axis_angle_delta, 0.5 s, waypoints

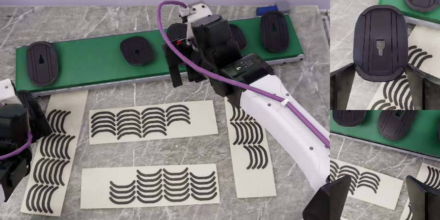R 411 -70 187, 66 30 -69, 41 -91 0, 85. L 284 339 92, 73 37 -57, 44 -90 -3, 77. Camera 2 -5 863, 39 -1 -92, 3 -100 2

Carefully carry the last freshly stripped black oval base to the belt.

right position: 0.0 0.0 0.0; gripper: 8.6
left position: 7.0 -4.7 3.4; rotation: 0.17 -0.83 -0.53 7.9; gripper: 6.5
